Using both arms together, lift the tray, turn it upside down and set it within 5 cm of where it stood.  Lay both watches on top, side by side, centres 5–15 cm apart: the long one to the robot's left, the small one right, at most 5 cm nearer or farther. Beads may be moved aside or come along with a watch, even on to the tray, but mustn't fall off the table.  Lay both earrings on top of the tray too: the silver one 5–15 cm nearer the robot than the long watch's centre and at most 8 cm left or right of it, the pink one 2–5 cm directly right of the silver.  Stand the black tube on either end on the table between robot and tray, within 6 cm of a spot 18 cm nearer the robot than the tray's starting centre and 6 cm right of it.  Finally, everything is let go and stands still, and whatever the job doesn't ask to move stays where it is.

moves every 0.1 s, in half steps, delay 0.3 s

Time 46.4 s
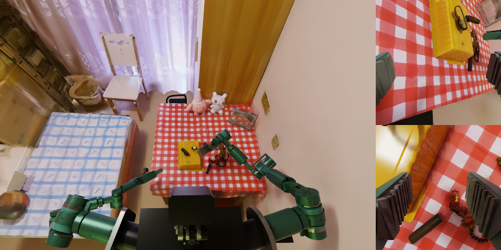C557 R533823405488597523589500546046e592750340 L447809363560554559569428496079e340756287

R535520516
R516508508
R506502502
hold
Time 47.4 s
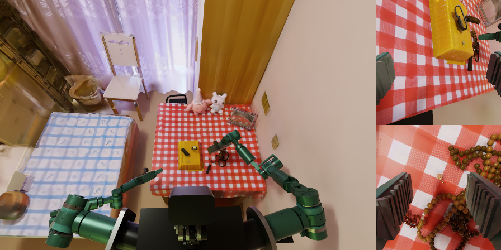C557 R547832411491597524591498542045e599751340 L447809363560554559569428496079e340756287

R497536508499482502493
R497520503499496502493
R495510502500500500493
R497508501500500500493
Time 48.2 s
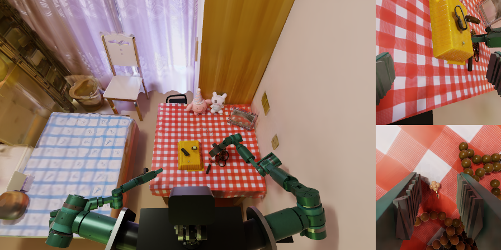C557 R547844413485597520579499561029e596748343 L447809363560554559569428496079e340756287

R500500500500502500493
R500502500500500500493
R498500499500500500493
R500500500500500500493
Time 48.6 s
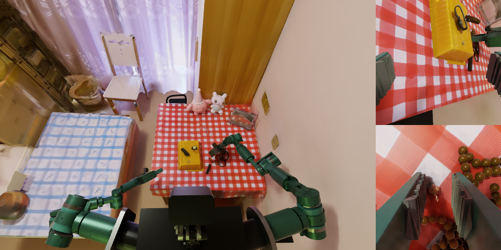C557 R547844414485597521579500561020e595747343 L447809363560554559569428496079e340756287

R500500500500500500494
R500500500500500500495
R500500500500500500495
R500500500500500500495
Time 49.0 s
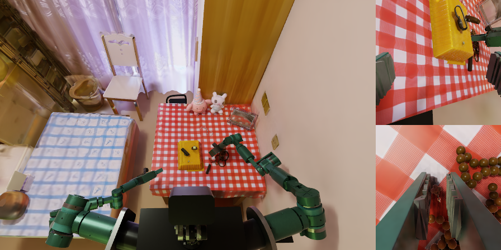C557 R547844414485597521579499561013e595747343 L447809363560554559569428496079e340756287

R500500500500500500495
R500500500500500500495
R500490500500500500495
R500480500500500500507
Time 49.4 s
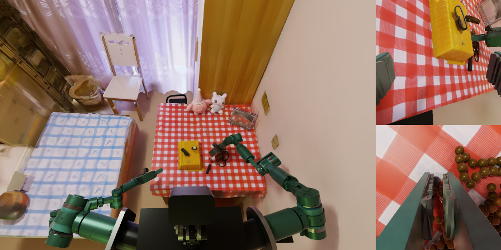C557 R548844414485597521579499561008e595747343 L447809363560554559569428496079e340756287

R498454499
R497430497
R465428479502498501500
R433432460503494503500
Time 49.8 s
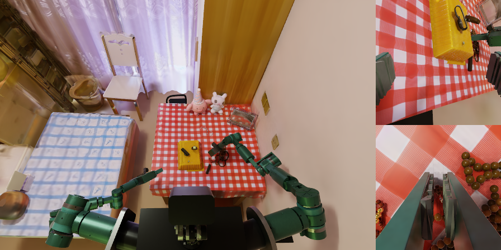C557 R546839413484597520579500561009e596748343 L447809363560554559569428496079e340756287

R413442447503492503500
R405450444502492501500
R399466442502492501500
R399480442503492503500
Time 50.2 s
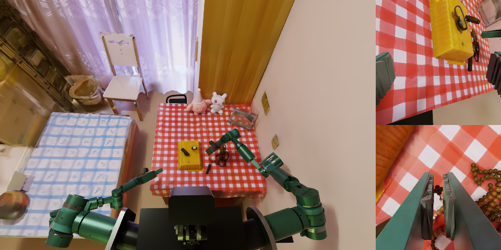C557 R535824407482596522577500563009e597749341 L447809363560554559569428496079e340756287

R406492447503492503500
R413500451503494503500
R440502465
R463500479
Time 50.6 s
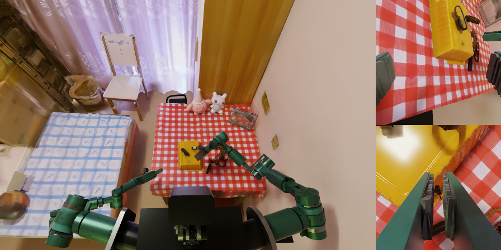C557 R514820395480595522574500568008e587750338 L447809363560554559569428496079e340756287

R482500492
R496500499
hold
hold
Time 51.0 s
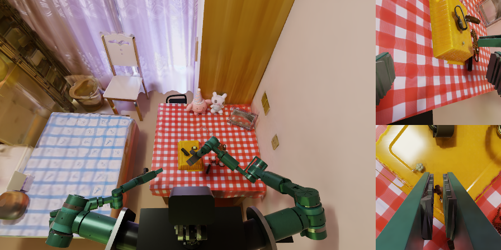C557 R505820389479595522573500569008e580750335 L447809363560554559569428496079e340756287

R501508503
R505516504
R505524504
R503530503
R502522501
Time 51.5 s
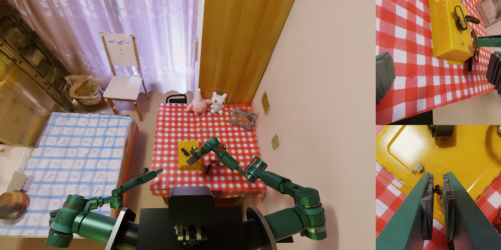C557 R505821390479595523573500569008e580750335 L447809363560554559569428496079e340756287

R500512500
R500506500500498500514
R500502500500498500510
hold
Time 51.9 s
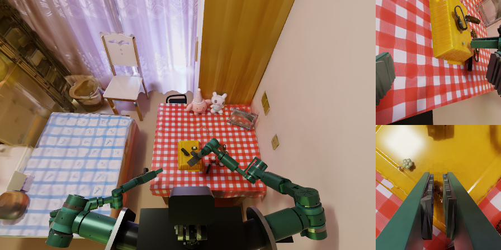C557 R506826390479595523573500568008e580751334 L447809363560554559569428496079e340756287

hold
hold
hold
hold
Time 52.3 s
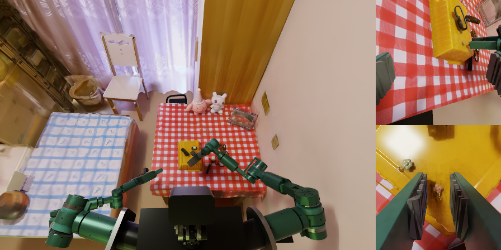C557 R506827390479595523572499569019e580751334 L447809363560554559569428496079e340756287

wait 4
R503490499
R503478497
R510464491502508501500
R518456485504516499500
R536476470511542499523
R550494460517564500523
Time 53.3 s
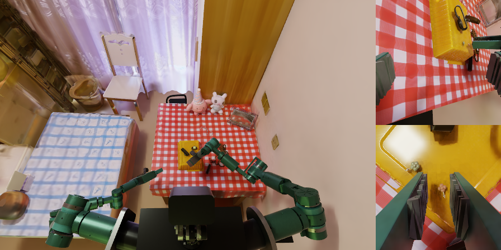C557 R506821389478595524574500567019e581753333 L447809363560554559569428496079e340756287

R557510450520572503519
R557514452525574507508
R555522449528572510500
R555524451530570512500
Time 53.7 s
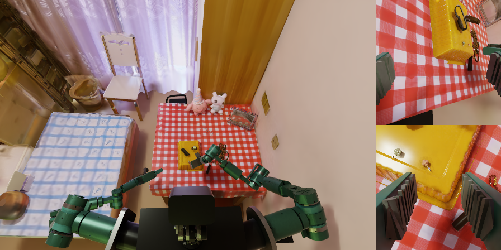C557 R516819383492591541595495530044e585760322 L447809363560554559569428496079e340756287

R547526457527558514500
R538526462525546513500
R526518473516530508500
R517510482509518503500
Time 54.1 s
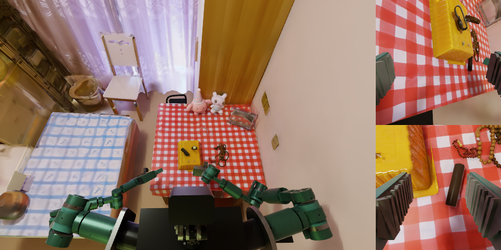C557 R528823373510580559598504478046e584768304 L447809363560554559569428496079e340756287

R506502494506510502500
hold
hold
hold
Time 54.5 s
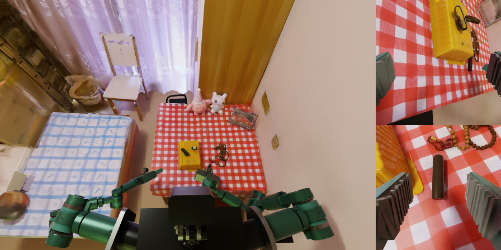C557 R532826369517575564592510463046e583770296 L447809363560554559569428496079e340756287

hold
R500512506503498499496
R500524513504496495500
R501532515504494493490
R500536519506494494492
R502536518504496495495
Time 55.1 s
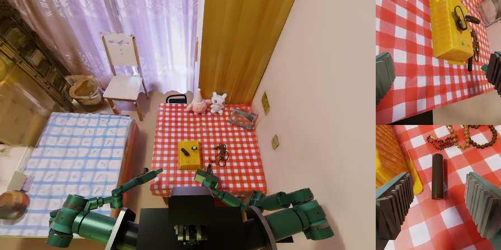C557 R532828370517574565593510464044e583770295 L447809363560554559569428496079e340756287

R503530516e500494523
R503526516e502494524
R503524516
R503516510502500501495
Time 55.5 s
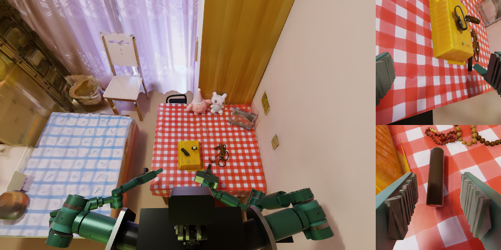C557 R532836373518572567594507467036e583770298 L447809363560554559569428496079e340756287

R502510507502500501495
R501506504500500500490
R499502502500500500490
R500500500500500500490
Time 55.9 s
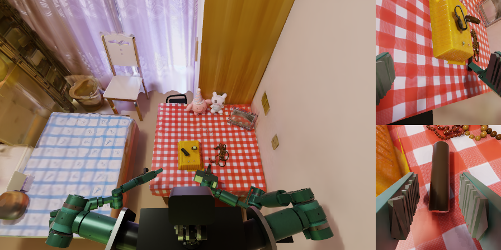C557 R532840375517572568594507468034e582769300 L447809363560554559569428496079e340756287

R500500500500500500490
R500500500500500500490
R500500500500500500490
R500500500500500500495
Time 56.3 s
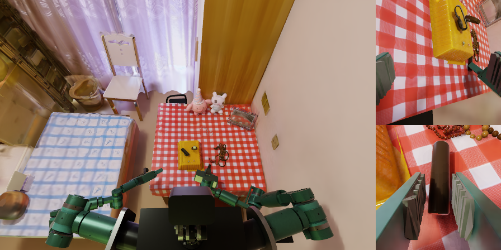C557 R532840376517571568594507468021e582769300 L447809363560554559569428496079e340756287

R500490500500500500495
R500478500500500500495
R498454499498502499505
R498436499497502501500
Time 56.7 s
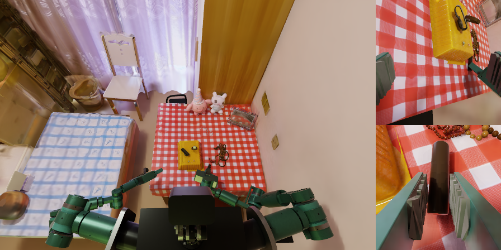C557 R532839376517571568594508468019e582769300 L447809363560554559569428496079e340756287

R491434490478522516500
R484438484457544526500
R475444481447554537500e436460552
R467452478445560543500e448458560
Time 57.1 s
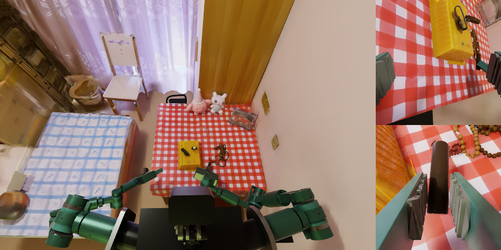C557 R532830375519574564593508464019e581768302 L447809363560554559569428496079e340756287

R469464481450560548500
R469476481455558552500
R469490479462558557500
R469498481468558561500e529524483
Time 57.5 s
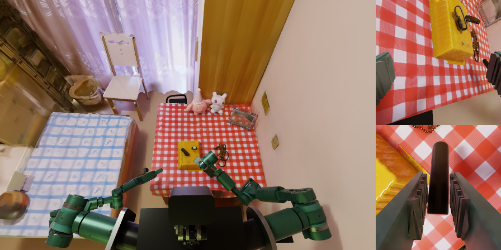C557 R527819372512596525568510427019e571762310 L447809363560554559569428496079e340756287

R471514479475558566500e548542453
R476524483482558566500
R477532481487554561500
R478536484493550557500
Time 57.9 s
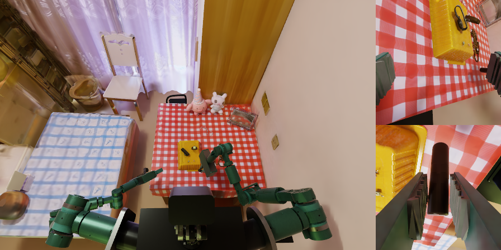C557 R518817367466594501520508402019e572764305 L447809363560554559569428496079e340756287

R484538484496536543500e544526422
R491538489495524528500e550520452
R498536495498512512500
R501534498
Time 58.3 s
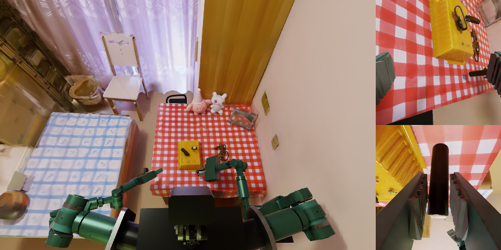C557 R514824364434574513483502402019e578771288 L447809363560554559569428496079e340756287

R500524500e525506507
R500514500e531508509
R502506501500498500526
R500502500500500500526
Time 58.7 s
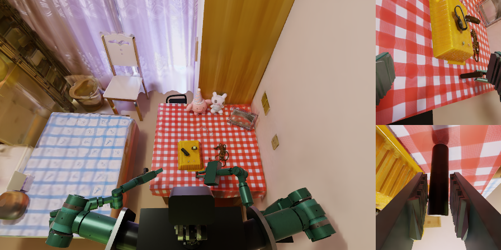C557 R514830364431570516477500403019e583773284 L447809363560554559569428496079e340756287

R500500500500500500518
R500500500500500500507
hold
hold
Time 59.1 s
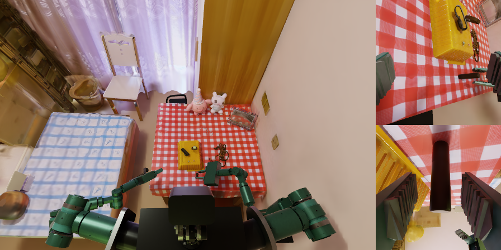C557 R514831364431570516478500403041e586774285 L447809363560554559569428496079e340756287

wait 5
R507490498
R514482496
R528462493
R539446490e540508495
R543438492e541508497
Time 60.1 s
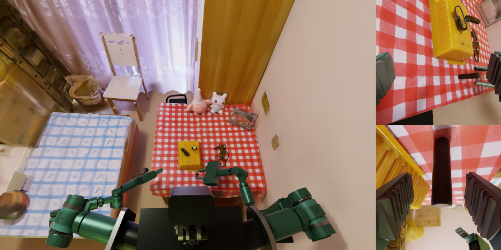C557 R514829364431570516478501403044e588774284 L447809363560554559569428496079e340756287

R541434491
R534436493
R528442493
R518460496
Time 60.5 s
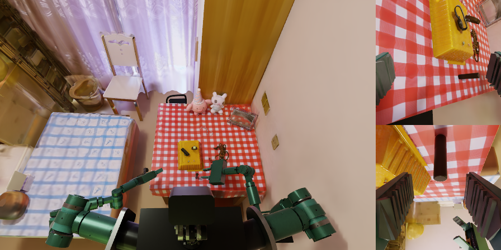C557 R523816362430570516478501403044e594775284 L447809363560554559569428496079e340756287

R511474498
R504488499
hold
hold
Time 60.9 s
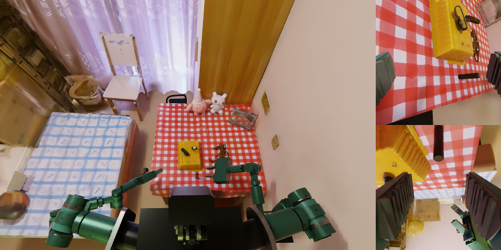C557 R527807360431570516478500402044e596775284 L447809363560554559569428496079e340756287

hold
hold
hold
hold
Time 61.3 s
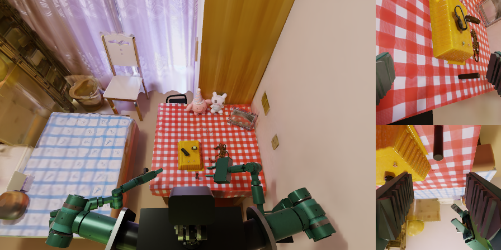C557 R527806360431570516478500402044e596775284 L447809363560554559569428496079e340756287

hold
hold
hold
hold
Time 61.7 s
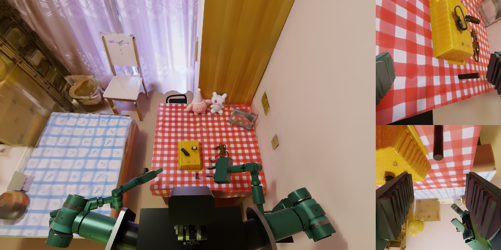C557 R527806360431570516478500402044e596775284 L447809363560554559569428496079e340756287

hold
hold
hold
hold
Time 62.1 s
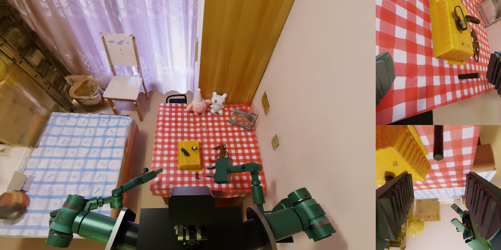C557 R527806360431570516478500402044e596775284 L447809363560554559569428496079e340756287

done
